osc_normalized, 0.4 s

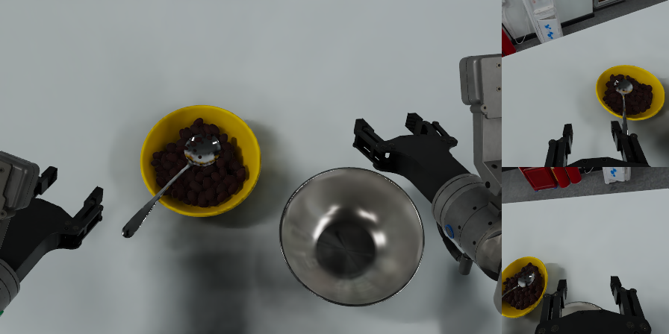R 473 -169 164, 78 32 -54, 21 -95 -25, 56. L 416 174 136, 80 -35 -48, -41 -91 -2, 50. Camera 122 -16 895, 39 0 -92, -1 -100 0

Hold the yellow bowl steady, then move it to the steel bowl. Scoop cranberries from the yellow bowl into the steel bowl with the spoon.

[0.042, 0.242, -0.169, 0.135, 0.269, 0.136, -0.28, -0.155, -0.154, -0.259, 0.078, 0.193, -0.219, 0.02]
